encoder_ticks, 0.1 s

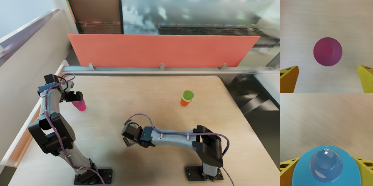R joints 69 113 78 -30 17 31, 208 99 67, 41 28 -87, 57 -82 0, 74. L joints 28 109 98 -53 11 20, 423 496 177, 48 3 -88, 9 -100 1, 92. Camera -59 80 827, 63 -4 -78, -3 -100 3
2834,3334,2940,1703,2236,2398,74,2362,3284,3167,1443,2172,2273,92

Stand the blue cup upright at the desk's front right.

2825,3288,2948,1646,2233,2385,33,2362,3284,3167,1443,2172,2273,93
